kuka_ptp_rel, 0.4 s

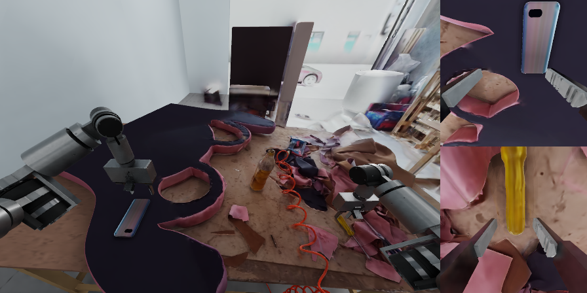R joints 143 -66 58 54 40 -97 7, 458 -581 34, 0 0 -100, -2 100 0, 46. L joints -153 -78 142 -75 126 -110 -44, 457 310 227, 0 -1 -100, 6 100 -1, 78. Torso joints 141. Base. Camera 74 0 716, 82 0 -58, -1 -100 0

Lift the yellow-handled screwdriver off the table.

R: PTP_REL {A1 -0.21, A2 -0.17, A3 -0.09, A4 -0.52, A5 -0.12, A6 0.62, A7 0.00}
R: GRIP(44.5)
